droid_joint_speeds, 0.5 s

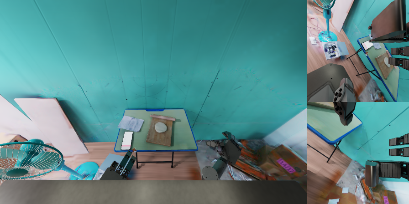R joints -108 90 -132 85 72 95 134, 418 -445 122, 67 19 -71, -21 98 7, 124, tips -60 -28 152, -103 -169 146, -78 -190 142, -5 -90 64. L joints -19 -104 -73 110 -137 -51 12, 200 146 189, 21 1 -98, 98 0 21, 127, tips -61 47 147, -93 190 127, -73 218 120, -11 105 32. Torso joints 129. Base. Camera 55 -2 810, 75 0 -66, 0 -100 0

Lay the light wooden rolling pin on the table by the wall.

[0.00, 0.00, 0.00, 0.00, 0.00, 0.00, 0.00, 0.00, 0.000, 0.000, 0.000, 0.000, 0.000, 0.000, 0.000, 0.000, 0.000, 0.000, 0.000, 0.000, 0.00, 0.00, 0.00, 0.00, 0.00, 0.00, 0.00, 0.01, 0.000, 0.000, 0.000, 0.000, 0.000, 0.000, 0.000, 0.000, 0.000, 0.000, 0.000, 0.000, 0.000, 0.051, 0.000, -0.007]
